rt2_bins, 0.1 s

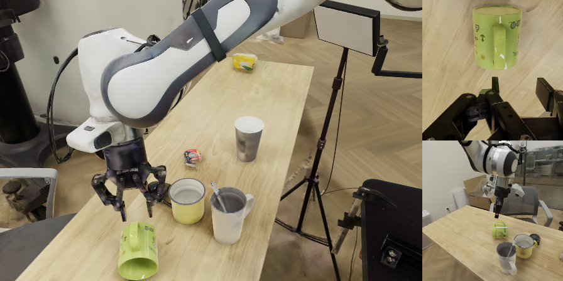R 625 33 179, -16 20 -97, -87 -50 4, 44. Camera 346 368 663, 27 -76 -59, -94 -34 0

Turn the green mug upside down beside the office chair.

0 131 127 126 144 136 128 121
